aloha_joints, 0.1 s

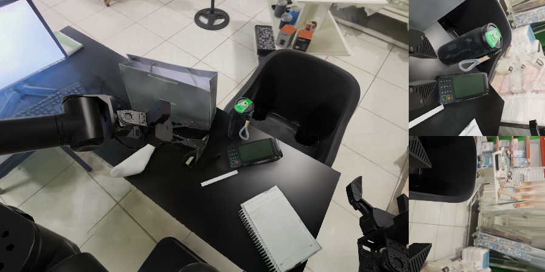R joints 2 -8 -4 -120 -7 37 8, 591 -245 140, 96 13 -26, 14 -99 0, 108. L joints -89 103 -110 -128 55 10 -13, 419 270 144, 63 -52 -57, -72 -67 -19, 36. Camera 129 50 763, 42 29 -86, 58 -82 0
[-1.545, 1.791, -1.923, -2.242, 0.958, 0.180, -0.226, 0.33, 0.037, -0.139, -0.067, -2.094, -0.128, 0.646, 0.138, 1.00]

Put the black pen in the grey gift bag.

[-1.427, 1.741, -2.142, -2.253, 0.979, -0.061, 0.098, 0.34, 0.037, -0.139, -0.067, -2.094, -0.128, 0.646, 0.138, 1.00]
